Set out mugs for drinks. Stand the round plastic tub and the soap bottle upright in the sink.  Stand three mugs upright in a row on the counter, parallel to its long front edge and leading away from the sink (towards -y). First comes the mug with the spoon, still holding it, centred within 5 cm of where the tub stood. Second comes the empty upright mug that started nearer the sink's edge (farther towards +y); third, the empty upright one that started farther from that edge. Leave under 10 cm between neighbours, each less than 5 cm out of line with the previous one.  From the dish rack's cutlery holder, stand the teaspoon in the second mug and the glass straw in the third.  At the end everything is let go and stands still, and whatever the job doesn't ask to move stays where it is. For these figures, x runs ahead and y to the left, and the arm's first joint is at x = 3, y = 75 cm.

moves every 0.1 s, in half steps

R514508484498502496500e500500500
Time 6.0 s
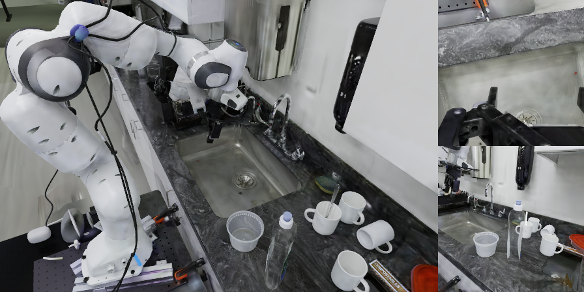C538 R489650457473596508474485595083e418552378

R550530443491506487500e498500502
R596558381479510476500e496500504
R630584316468514467500e495500509
R637596271462514462500e493500509
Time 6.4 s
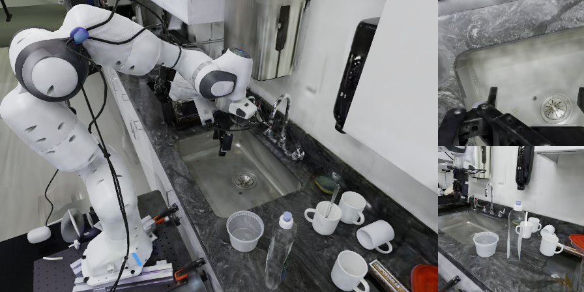C538 R503657440486599498477498597083e418552379

R593570328473510473500e493500507
R573564328473506475500e490502505
R559556335473500475500e488502505
R551552336471496477500e486502505
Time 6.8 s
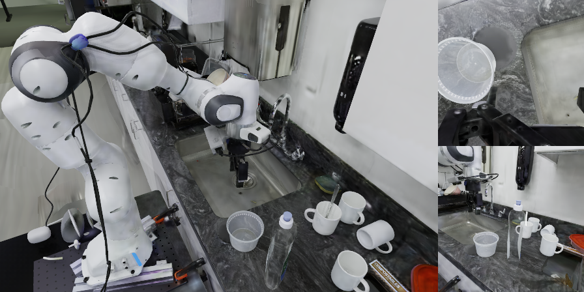C538 R517668413499599483481516597083e418552380

R531540370478498482500e486502505
R512522424489498489500e488502501
R503508468495498494500
R501498488
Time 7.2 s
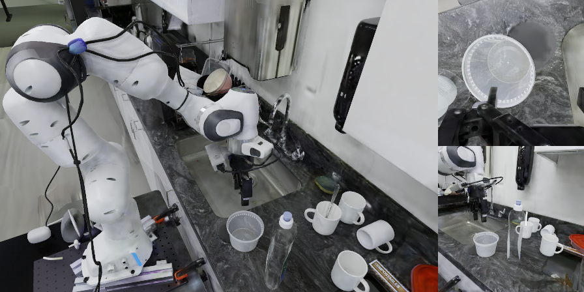C538 R519672401503597477481523595083e418552381

R499496492
R499496492
R499496492
R499496492
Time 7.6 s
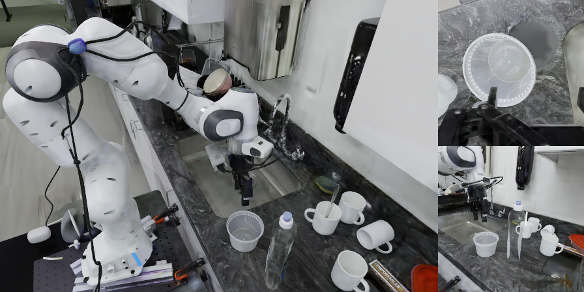C538 R520672401504597476480524595083e418552381

R497496494
R497496494
R498498496
hold
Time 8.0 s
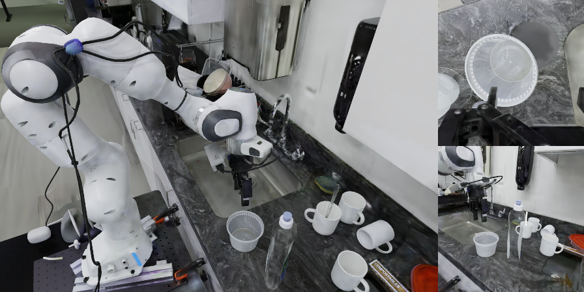C538 R519672400505597476481524595083e417552380

hold
hold
hold
hold
R502524502500500500473
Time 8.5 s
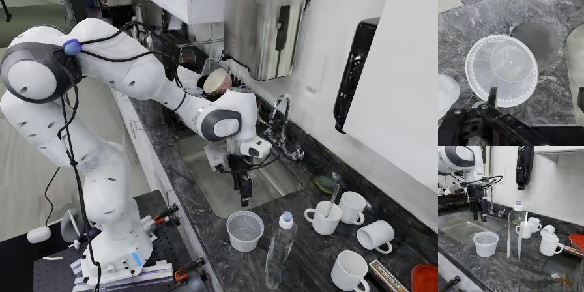C538 R519672400505597477481524595082e417552380

R502548502500500500473
R502566500500500500461
R502578500498502502470
R504576498498502502479
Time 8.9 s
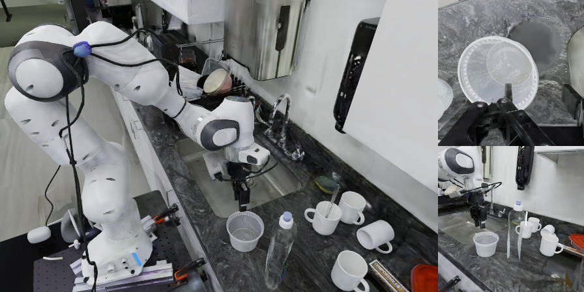C538 R519679399506597477480524595050e420551381

R506572497498502502487
R508566495
R507560493
R506544497
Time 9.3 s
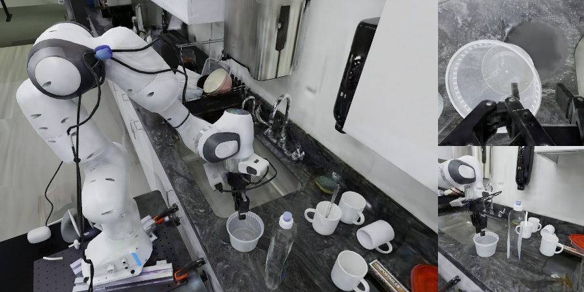C538 R519688398506597477480524595041e427551383

R504528502
R504516504
R504508504500504502460
R504506504500504502460
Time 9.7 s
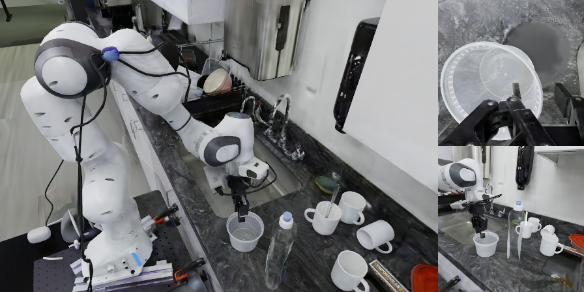C538 R519690398506597477480524595034e430551384

R504506504498504502461
R504506504498502502470
R507504505500502502479
R506502503500500500487
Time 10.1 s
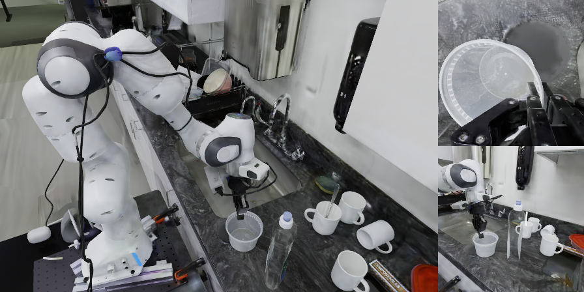C538 R519690398505597477481524595005e431551384

R504500504500500500495
R500502502500500500495
R500502500500500500495
R498502500
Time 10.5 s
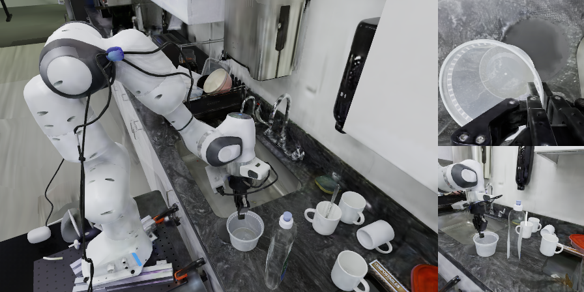C538 R520690398505597477481524595005e431551384

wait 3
R498484500
R498466500
R498454500
R496442498
R492450501
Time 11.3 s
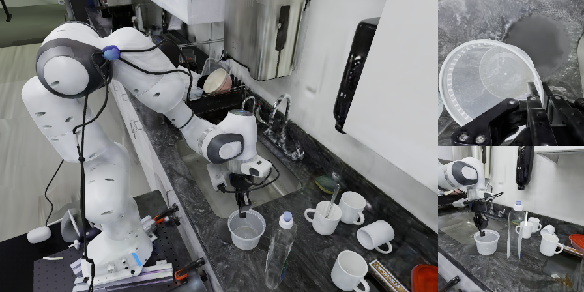C538 R521687398506597476482525595005e430551384

R490460501
R486472503
R486480503
R486482505
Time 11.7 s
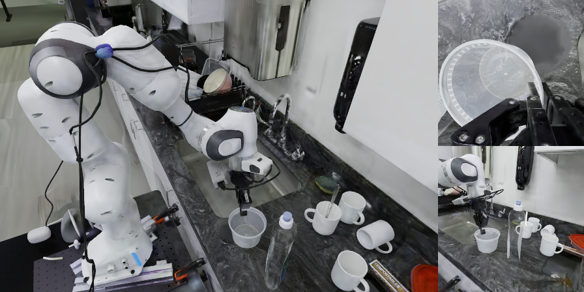C538 R521685398506597476483525595005e427551383

R486484505
R488484503
R492486501
R496492498
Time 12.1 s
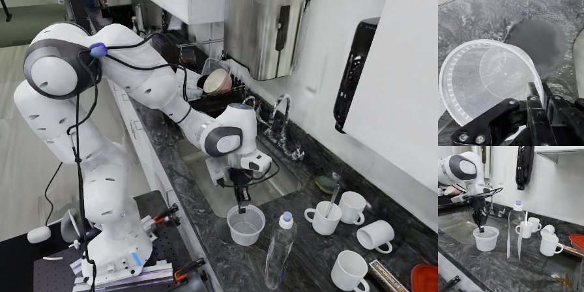C538 R520683398505597476481524595005e425551383

R496498498
R498504496
R498506498
R498506498
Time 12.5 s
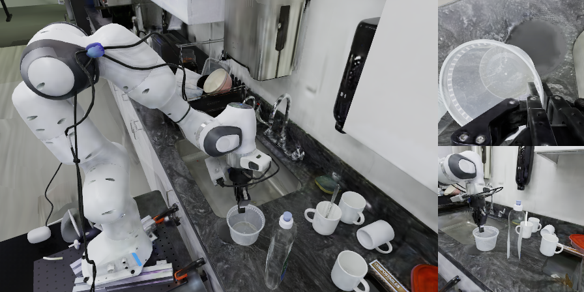C538 R520682398505597476481524595005e424551382

R500504500
R502504502
R502502502
R504502502
R504502502
R504502502
R504502502
R504502502
hold
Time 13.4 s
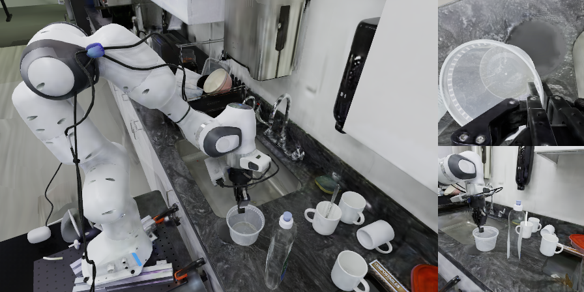C538 R520682398505597477481524595005e424551382

hold
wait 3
R493502527
R485502554
R480500580
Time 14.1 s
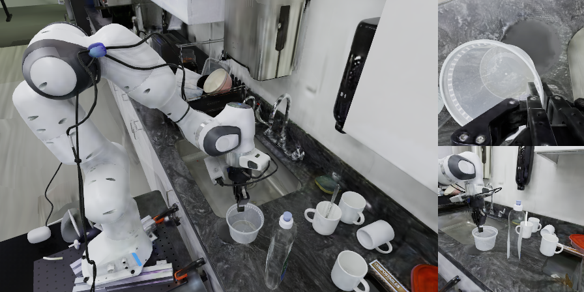C538 R519683402505597477480524595005e425551383

R476498597
R474498603
R484496574
R483494572496504504495
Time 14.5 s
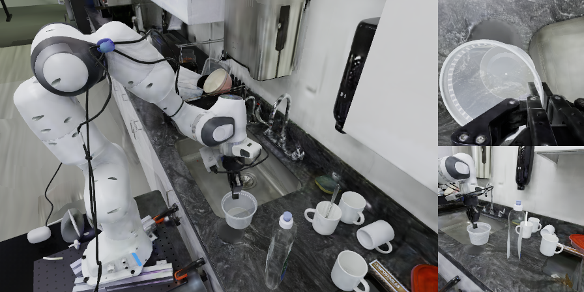C538 R515684415507597478479523595005e425551384

R482494574496506504495
R479494587496506504495
R483494570496504504495
R482496574496504504495
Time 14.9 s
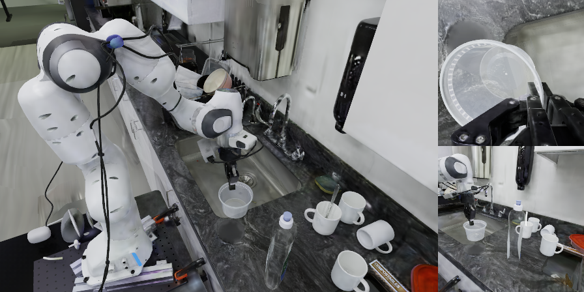C538 R513683426507597478479523595005e427551386

R480498578496506504495
R477498591496506504495
R479498573494504505495
R480506574494504505495
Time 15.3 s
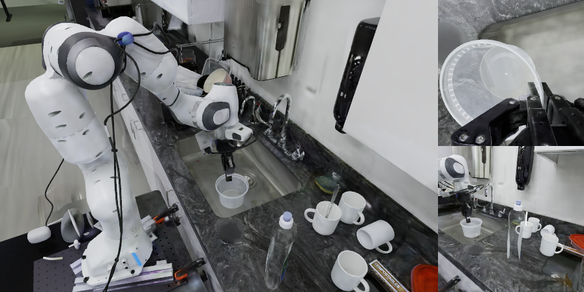C538 R510684437507597478479523595005e431551389

R480512578496506504495
R477518589496506504495
R481514570496504504495
R481522572496504504495
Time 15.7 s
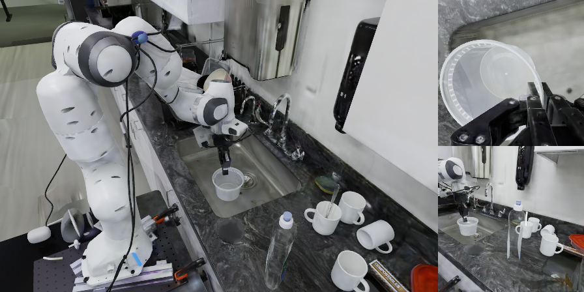C538 R507687448506597479479522595005e436552393

R483528572494504503495
R482534582494504503495
R487528566494504501495
R489536567
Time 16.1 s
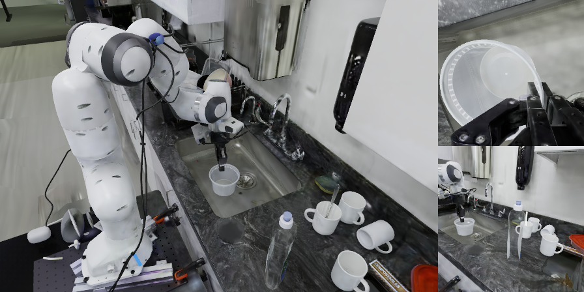C538 R504691458505597478480522595005e443554398

R491542567
R490550577
R493540565
R491544569
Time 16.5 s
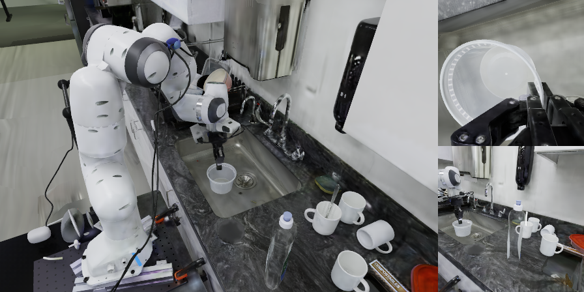C538 R501697466504597477480524595005e450557404

R491548573
R490552581
R493542567
R491546571
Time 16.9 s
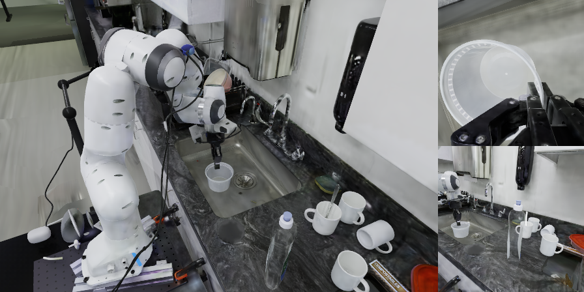C538 R499704475504597477480524595005e457562410

R492550575
R490554581
R492570575
R494582563
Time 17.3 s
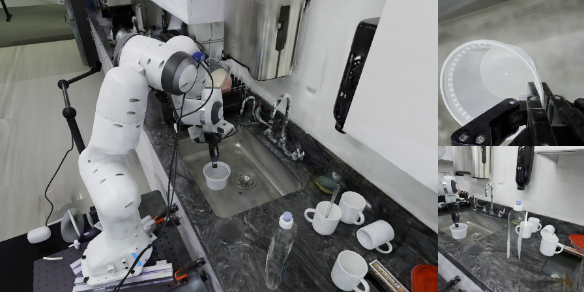C538 R496712484504597477480524595005e462568417

R502586542
R509584525
R512566517
R511548513
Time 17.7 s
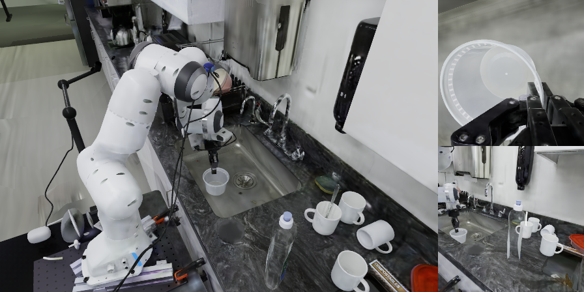C538 R495724487503597476480524595005e468575423

R509526513
R509510513
R507502511500500496540
R507502509500500496540
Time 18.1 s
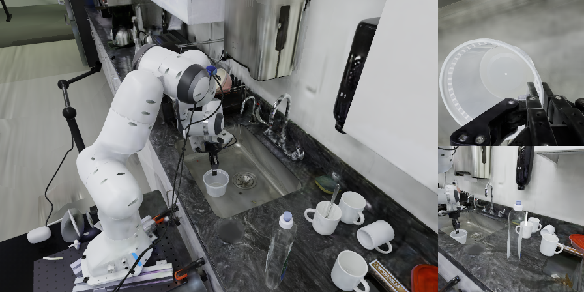C538 R496726487503597476480524595010e469576425

R507502507500500496540
R505502508500502496540
R505502508500502498535
R503500506500502498527
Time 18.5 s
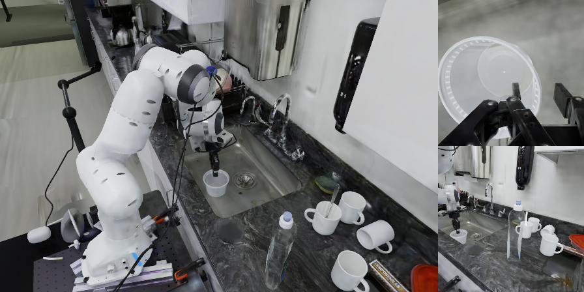C538 R496726488504597477481524595043e469577425

R502500502500500500519
R502500498498500500511
hold
hold
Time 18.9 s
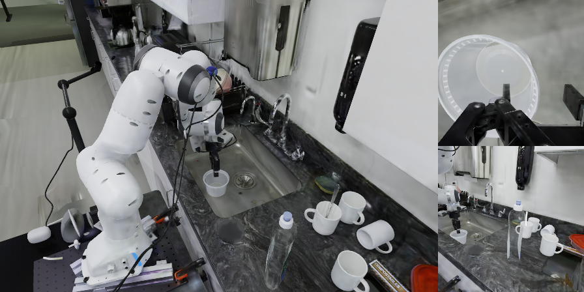C538 R497726489505597477481524595058e469577425

hold
R500498496
R500498498
R498498498
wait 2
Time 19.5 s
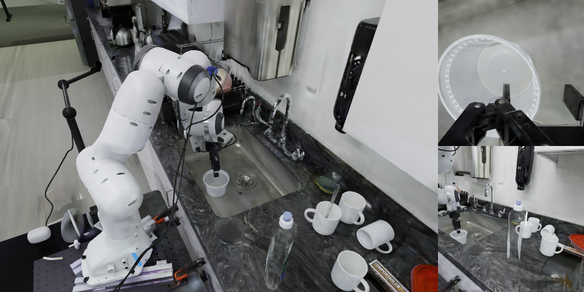C538 R497726488505597476481525595058e469577425

R496476504
R497452510
R497416510
R495382509
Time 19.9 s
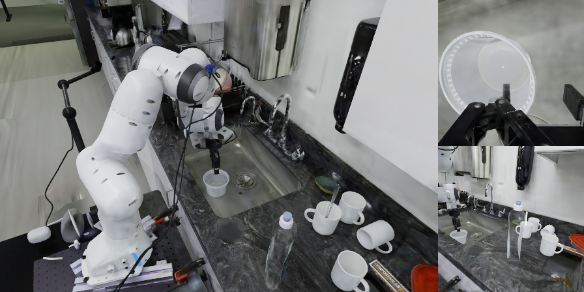C538 R497721490505597475481525595058e468575424

R492358501
R493346493
R493350487
R492358483
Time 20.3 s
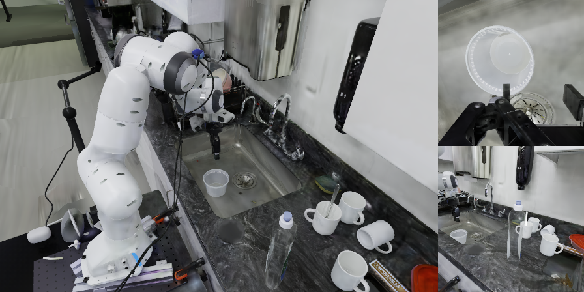C538 R498701492506597475482526595058e460567418

R490386481
R490408481
R490444483
R490472483
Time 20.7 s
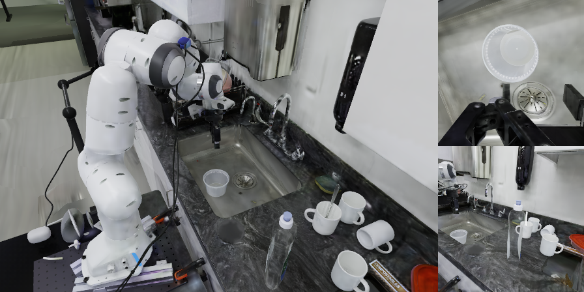C538 R498688492507597475482526595058e455562413

R490490485
R491498487
R491498487
R491498487
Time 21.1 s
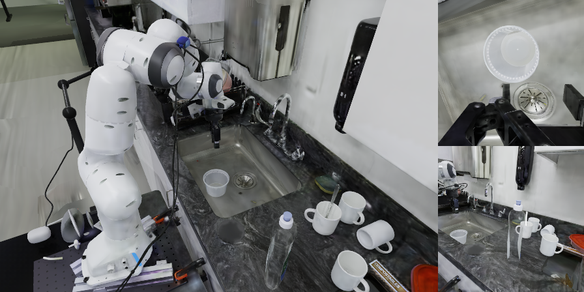C538 R497688491506597475481526595058e454562413

R493496489
R495494490
R498494496
R498496500
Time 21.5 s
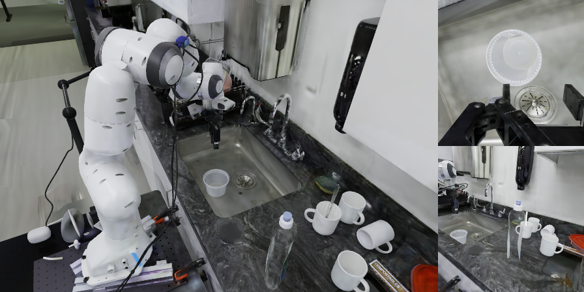C538 R496687490504597475481525595058e454561412

hold
hold
R502502504
R502504504
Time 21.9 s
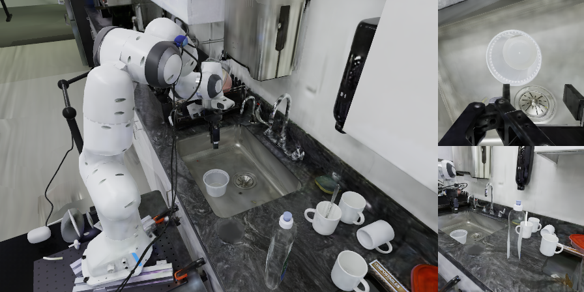C538 R496687490504597476481525595058e453561411

R502502504
hold
hold
R511490475502504500500
R519478450504510500500
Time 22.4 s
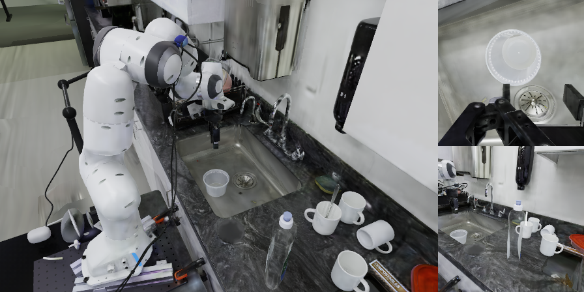C538 R497687489504597476482524595058e452560410

R528466425504512498500
R531456410504514498500
R528452405504512496500
R517460428504508496500
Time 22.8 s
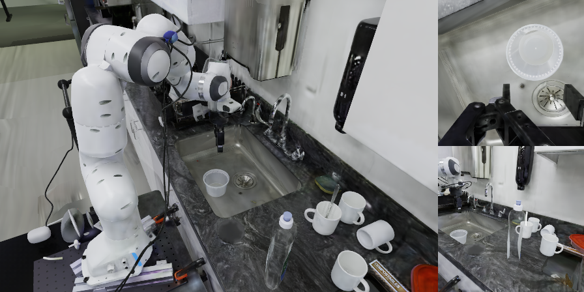C538 R502682478502597478489522597058e448556404

R515462428504508496500
R514462426504510498500
R520460418506512497500
R519466432504510498500
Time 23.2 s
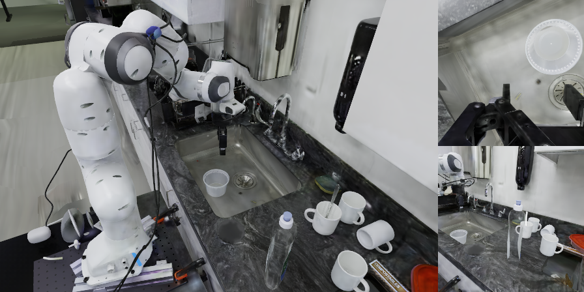C538 R505677467502598480495520598058e441554398

R519464430504510498500
R519462428504510498500
R520458420504510498500
R515464434504508498500
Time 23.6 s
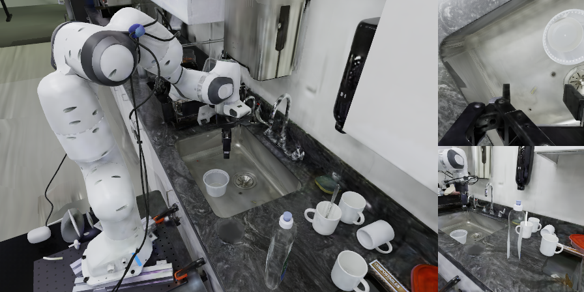C538 R509672457501598482501518598058e434552393

R515462430504508498500
R515462428504510500500
R520458418504512500500
R515464432502510500500
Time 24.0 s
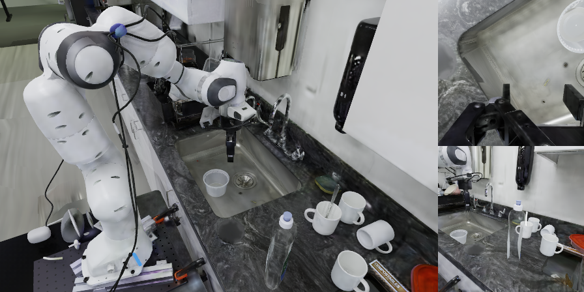C538 R513668447502599485507515599058e428551388

R513462428500510500500
R511460427500510502500
R514456420502512502500
R511462434502508502500
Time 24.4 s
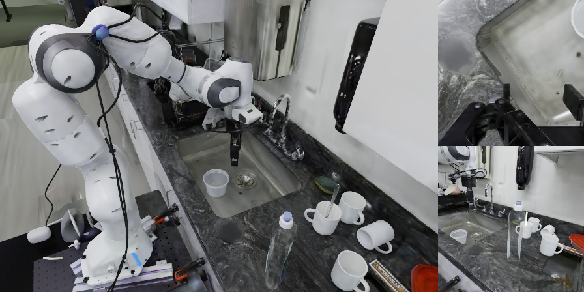C538 R517663437501599486513513598058e423551385

R513462430502510502500
R513460428500510502500
R516458418500512502500
R511464434500508502500
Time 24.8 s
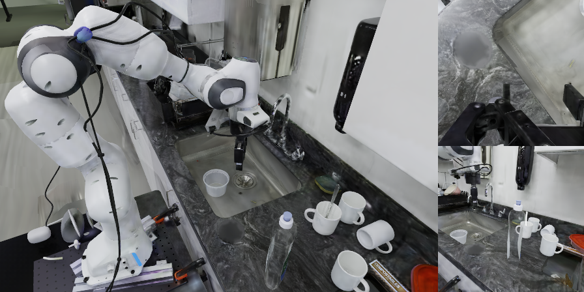C538 R520658426501599488519511598058e419552382

R513462430500510502500
R513462428502510502500
R518458418502512502500
R513464432500508502500
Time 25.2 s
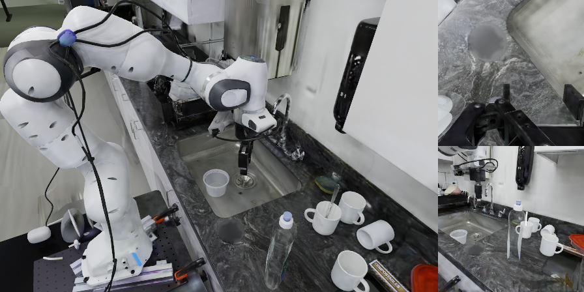C538 R523654416501600491525509596058e416552380

R515462430500510502500
R517458430500510502500
R522454419500512502500
R519458434498508504500
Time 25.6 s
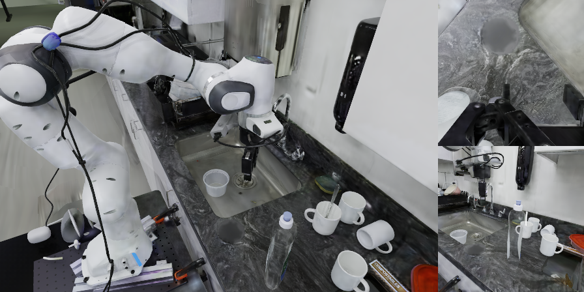C538 R526649406501600493531506595058e414552379

R523456429498508504500
R525456427498510504500
R530452417498512502500
R525458429498510502500
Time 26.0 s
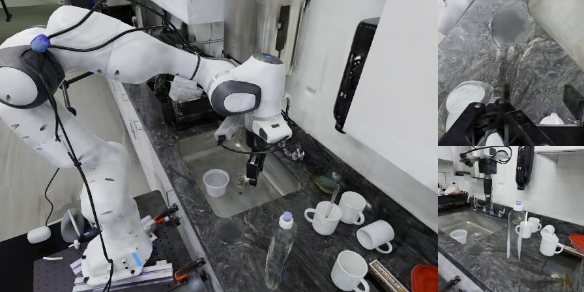C538 R529645397501600496536504593058e413553378

R524458425496510504500
R526456421496510504500
R529452413496510504500
R527460427496508504500
